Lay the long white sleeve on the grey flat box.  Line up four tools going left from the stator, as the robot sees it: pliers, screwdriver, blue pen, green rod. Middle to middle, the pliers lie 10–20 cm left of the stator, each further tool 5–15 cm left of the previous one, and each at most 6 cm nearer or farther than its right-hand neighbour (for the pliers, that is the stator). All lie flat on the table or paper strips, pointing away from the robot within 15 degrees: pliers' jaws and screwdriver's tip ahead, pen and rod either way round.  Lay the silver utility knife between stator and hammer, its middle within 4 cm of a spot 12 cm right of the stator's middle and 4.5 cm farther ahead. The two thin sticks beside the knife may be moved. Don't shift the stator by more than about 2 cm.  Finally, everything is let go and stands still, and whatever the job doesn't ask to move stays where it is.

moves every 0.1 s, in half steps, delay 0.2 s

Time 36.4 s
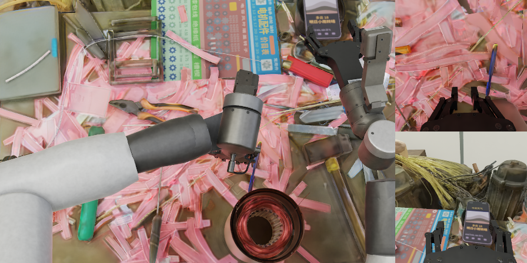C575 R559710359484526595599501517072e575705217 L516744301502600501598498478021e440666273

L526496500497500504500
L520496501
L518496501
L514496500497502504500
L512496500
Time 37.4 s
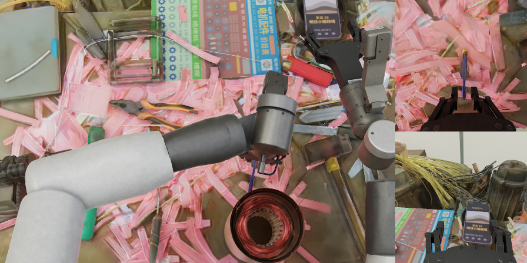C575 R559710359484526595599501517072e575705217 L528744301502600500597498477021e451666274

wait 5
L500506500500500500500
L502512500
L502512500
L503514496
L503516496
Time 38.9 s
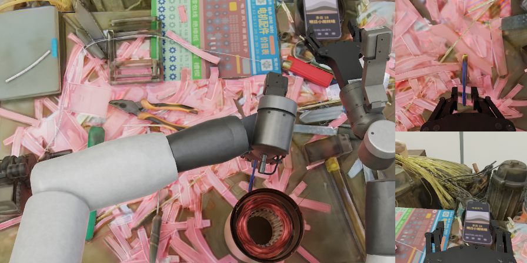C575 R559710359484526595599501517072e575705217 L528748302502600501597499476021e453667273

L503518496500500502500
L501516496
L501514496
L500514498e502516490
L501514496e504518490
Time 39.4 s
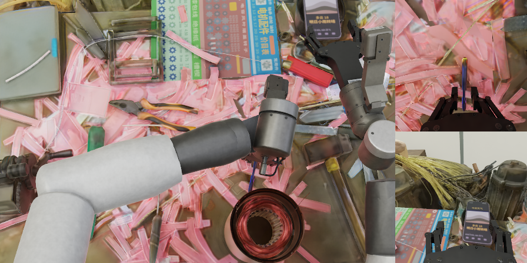C575 R559710359484526595599501517072e575705217 L528751302501600501597499477021e455668273

L503514494
L501512496
L500512498
L503512496
L501512496
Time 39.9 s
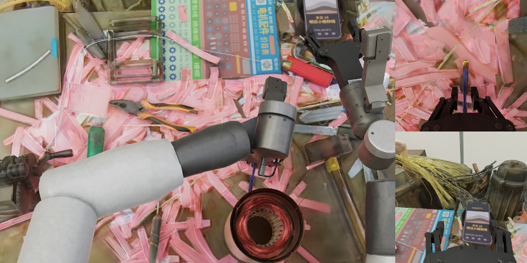C575 R559710359484526595599501517072e575705217 L528754302501600501597500477021e455671271

L501510496
L501510496
L500500500
hold
hold
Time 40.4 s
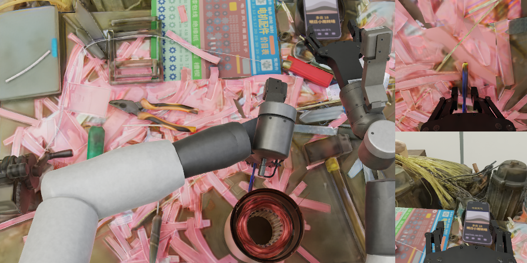C575 R559710359484526595599501517072e575705217 L528755302501600501597500476021e456671271

hold
L500502500500500500492
L500504500500500500492
L500506500500500500491
L500506498500500500495
L501504496500500500488
L503504496500500500491
L500486498500500500494
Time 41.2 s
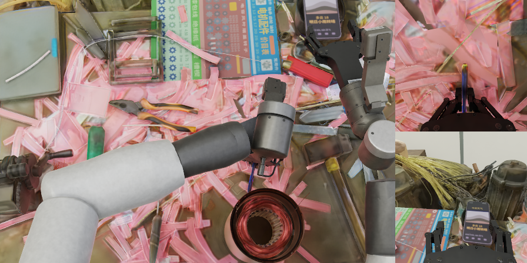C575 R559710359484526595599501517072e575705217 L528756302501600501597500477009e455671271

L498470498500500500494
L494448501502500500494
L488434500
L494456501
L495484507
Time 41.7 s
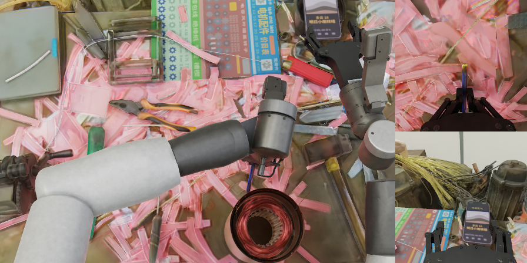C575 R559710359484526595599501517072e575705217 L527749300500600500597500477007e454669272

L498500502
hold
hold
L469498501500498500494
L439498502500496500494
L451500502
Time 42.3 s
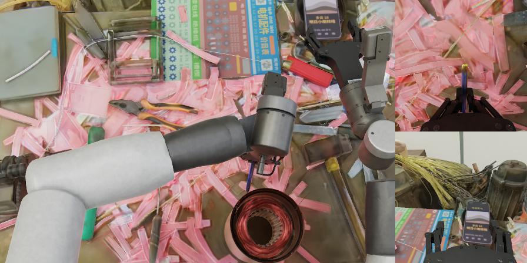C575 R559710359484526595599501517072e575705217 L526745301501600501597500476007e450666274

L454498498500496500494
L442498496498496498494
L425500498498494500494
L452500496
L453500490498496500494
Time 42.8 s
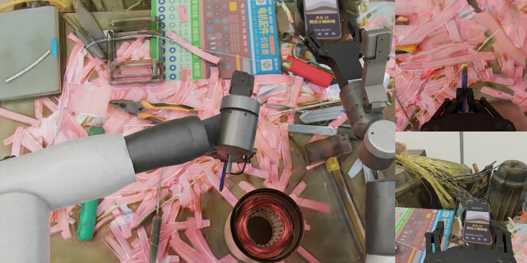C575 R559710359484526595599501517072e575705217 L511745301500600501598500480007e437666272

L441498488498494498494
L427500490498494500494
L453500492
L453500488500496498494
L442500482500496498494
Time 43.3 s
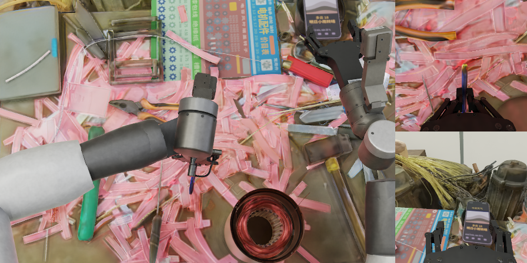C575 R559710359484526595599501517072e575705217 L496745300500600501599500484007e423665268

L428502480498494500494e437472475
L454500484e460472487
L450498484500496500494
L443498476500494500494
L430502470500494500494
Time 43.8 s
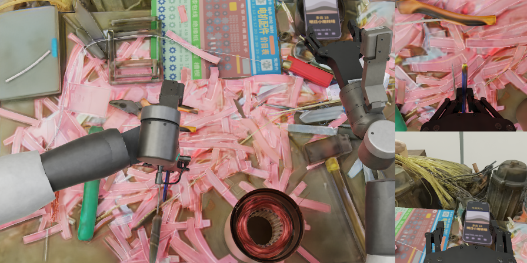C575 R559710359484526595599501517072e575705217 L482745296501600500599499488007e411661263

L455502476e463474478
L456508474498496500494e465474478
L449510475
L443514474500494502494
L458512475
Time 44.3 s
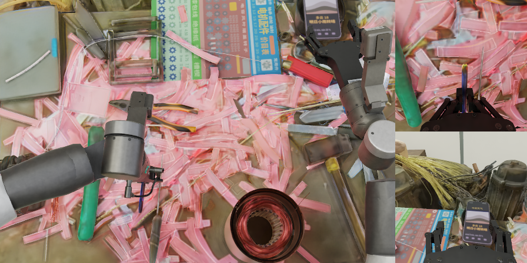C575 R559710359484526595599501517072e575705217 L469745290501600500600499492007e400656256

L477520482
L489526490
L495528491
L497524495
L499520494
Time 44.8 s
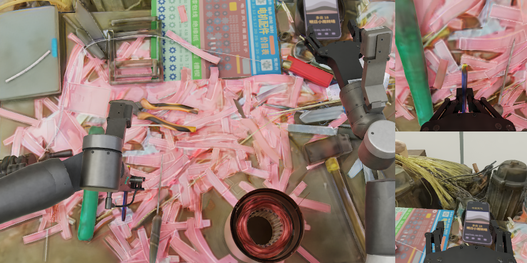C575 R559710359484526595599501517072e575705217 L461750287500600501600500494007e395656250

L499518496
L499518496
L499518496
L499514496
L501508496498498500514
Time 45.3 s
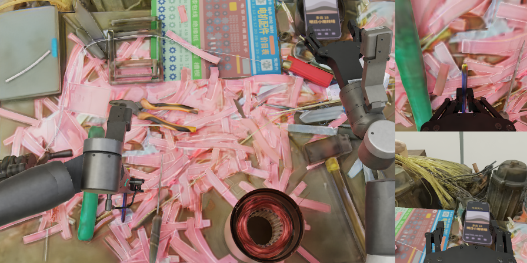C575 R559710359484526595599501517072e575705217 L460754287500600501600500494007e395657250

L501504496498498500514
L501504496498500500511
hold
hold
hold
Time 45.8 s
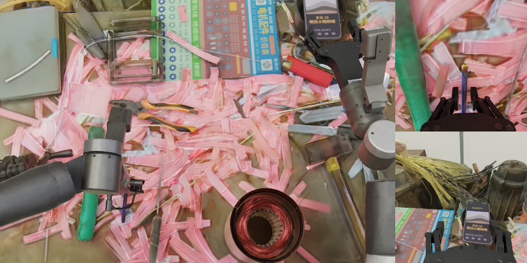C575 R559710359484526595599501517072e575705217 L460755286500600500600500495019e395657250

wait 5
L500472500
L500442502
L504434525504518499507
L508442540504532499507
L509464542504536501510
L511478544504536501507
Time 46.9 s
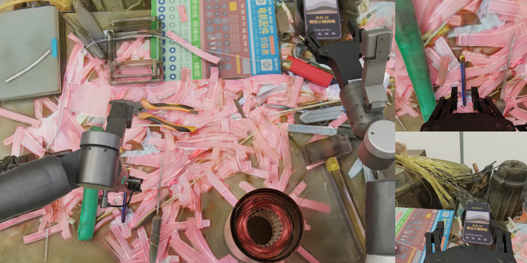C575 R559710359484526595599501517072e575705217 L461747287500600498599499486023e395654250

L510490540502536498510
L507494542502536498507e517480529
L507494542502534500510e521480530
L505494541502536502507
L508496540502536500508
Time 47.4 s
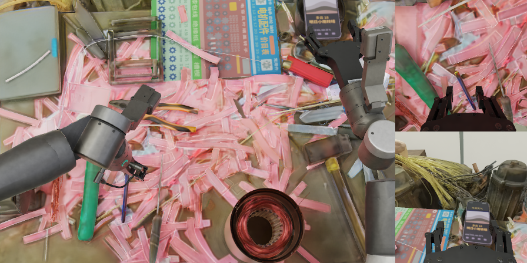C575 R559710359484526595599501517072e575705217 L463743296501600499589499454037e398651256

L510496538502536500505
L513498535500534500507e525464535
L510496536500536500505e530446539
L503492545504536501505
L503494541502536500500
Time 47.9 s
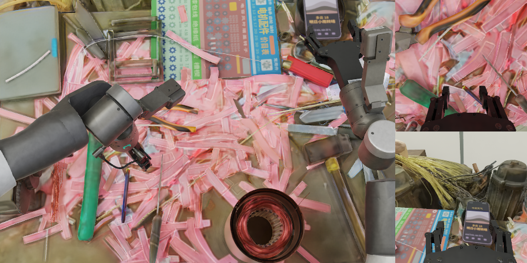C575 R559710359484526595599501517072e575705217 L466743304501600499568499427049e404648263

L508496538500536500500e540438537
L506494539502536502500e548432538
L501492545504536503500
L503494543504536503500
L503494541504536503505
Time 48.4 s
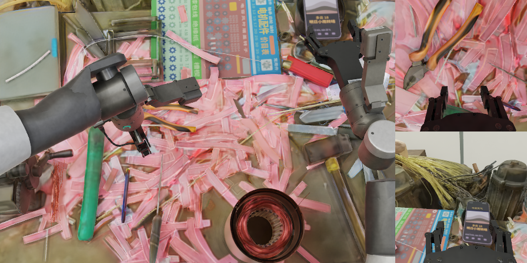C575 R559710359484526595599501517072e575705217 L468743312501600499540498408052e413635271

L506494539502538500505
L506496539502538500500
L506496539502534500500
L504496525502520500500
L502496523502518500500e506510503
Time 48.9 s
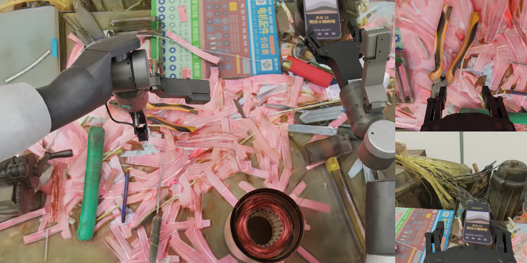C575 R559710359484526595599501517072e575705217 L469743321501600499507499400056e423629276

L505496521500522500500e506514503
L511498520500518498500
L508498515500514498500
L506498513500514500500
L502500514500516500500
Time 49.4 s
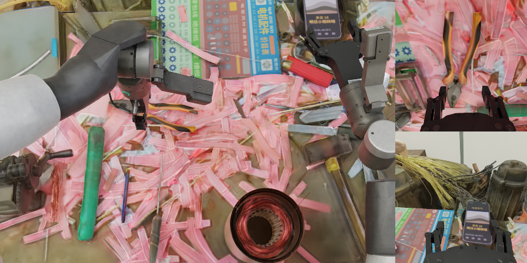C575 R559710359484526595599501517072e575705217 L470742326500600500490500400056e426630277

L503500517500516500500e506514503
L502500512500512500500e500516500
L508500503
L504498503
hold
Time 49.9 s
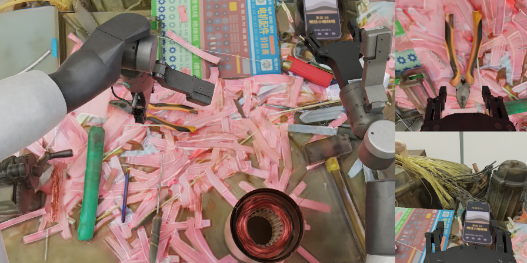C575 R559710359484526595599501517072e575705217 L471743329500600500478499402056e428632278

hold
hold
hold
hold
hold
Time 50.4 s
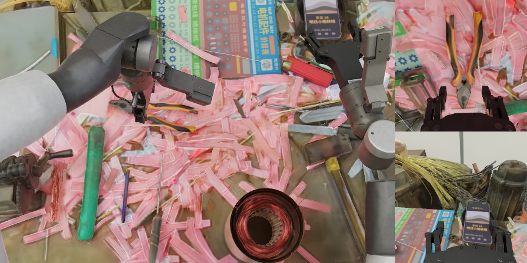C575 R559710359484526595599501517072e575705217 L471742329500600500478500402056e428633278

L500518498
L502536498502502500500
L501544496
L501542496
L498534500
L498526500
L498518500
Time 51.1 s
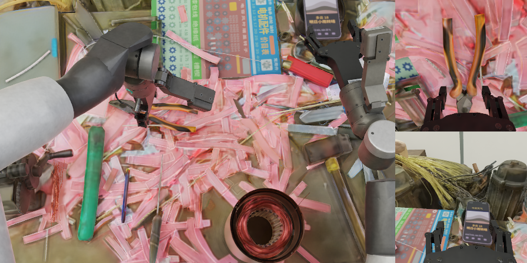C575 R559710359484526595599501517072e575705217 L472750329500600500477500403056e429637278

L498514500e498518498
L498508500500502500460e496516497
L500502498498500500460
L500484500500500500460
L502470498500500500460
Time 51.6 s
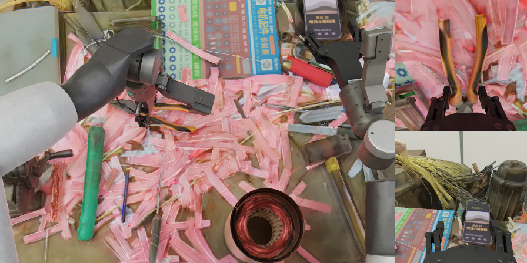C575 R559710359484526595599501517072e575705217 L471754329500600500476500403044e430640278

L505446497502498500460
L507430495502498500460
L506452499
L503480505
L500496502
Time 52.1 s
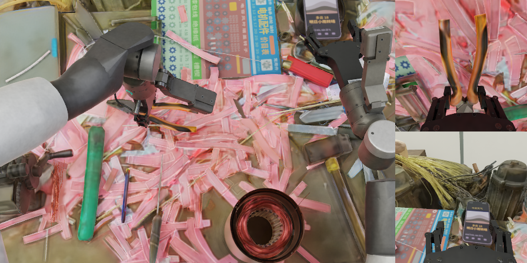C575 R559710359484526595599501517072e575705217 L472745327500600499477499403043e427635278

L500496502
L499496504
L499496504
L499496504
hold
hold
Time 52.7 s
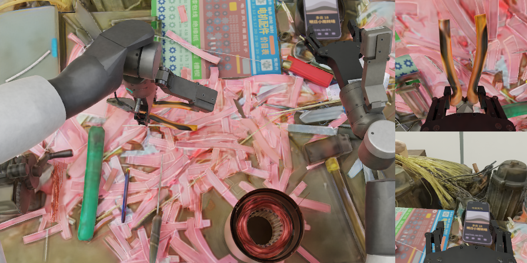C575 R559710359484526595599501517072e575705217 L472743327500600500477500403043e426634277

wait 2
L506500489500510500490
L510500475500520500490
L517500460500530500490
L518500454500536500490
L521500449498538500490
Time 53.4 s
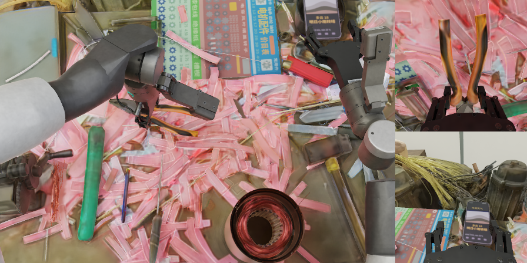C575 R559710359484526595599501517072e575705217 L473743324500600500468500405043e426632277

L521500449498538500490
L520500451500538500490e488496496
L520500451500538500490e488500496
L525500445498536498490
L526500443498538500490
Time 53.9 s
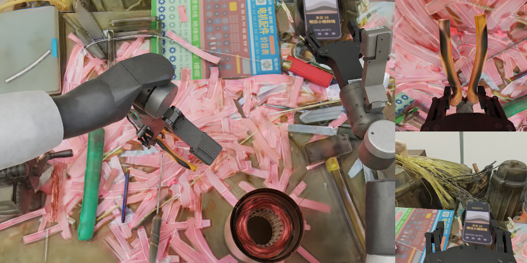C575 R559710359484526595599501517072e575705217 L478743313499600501439500421043e424629276

L520500451500538500490
L520500451498538500490
L521500449498538500490e498504500
L521500449500538500490e498508500
L524502443498538500490
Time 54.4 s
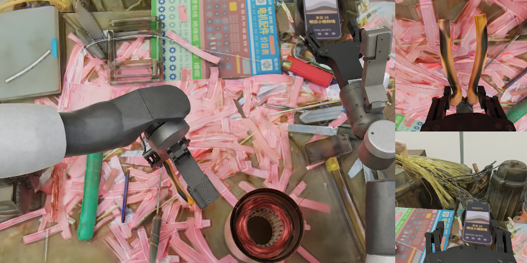C575 R559710359484526595599501517072e575705217 L483743301500600501416500446043e425627276

L524502443498538500490
L521500447498538502490
L521500449498538502490
L521500449500540500490e508510503
L521502447500540500490e504514503
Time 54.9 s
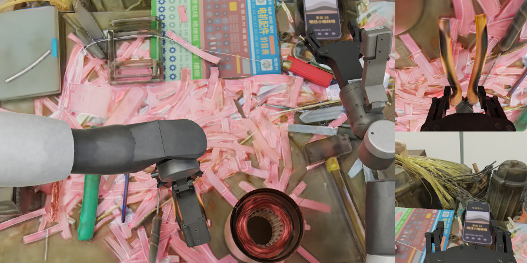C575 R559710359484526595599501517072e575705217 L489743288500600500403500476043e426627277

L522512443496536499490
L520520451498532500490
L512520463498524500490
L506524475498512502490
L502528486e500534502
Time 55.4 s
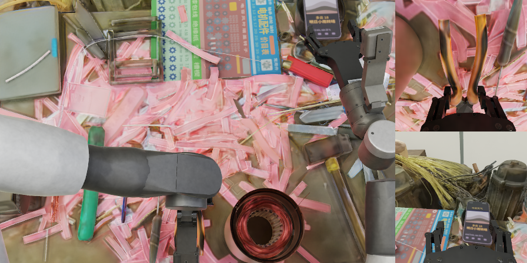C575 R559710359484526595599501517072e575705217 L493744278500600501400500506043e430629278

L501528492498504500490e494536499
L501522492
L503518494
L501518494
L499518494
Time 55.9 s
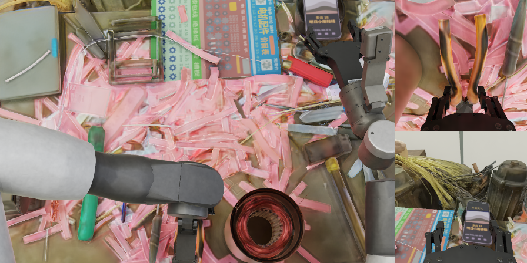C575 R559710359484526595599501517072e575705217 L494750276500600500401500511043e430634279

L501518494500502502490e496526497
L501512494e494526497
L503506492498500500514
L501502496498502500514
L500502498500502500512
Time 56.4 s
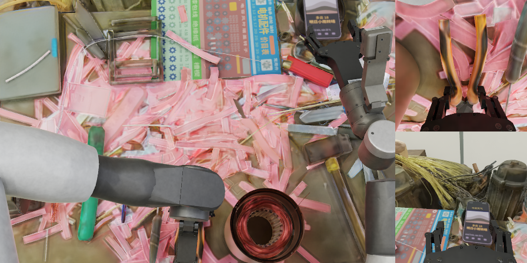C575 R559710359484526595599501517072e575705217 L494753275500600501401500512043e431638279

hold
L499502496
L499502496
hold
hold
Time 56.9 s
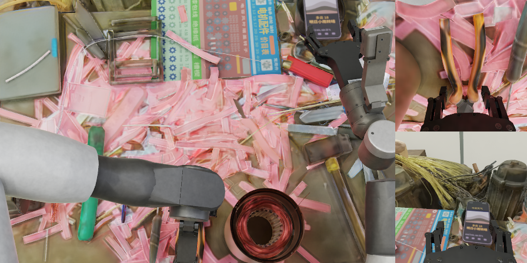C575 R559710359484526595599501517072e575705217 L494753275500600501401500512054e430638278

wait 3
R505506495494492499500 L498476500
R510512489486484498500 L498452502
R522512489485482495492 L492438525
R522510489485480495492 L481438539
R520512491485482495495 L477446543
R520512491485482493494 L474456548
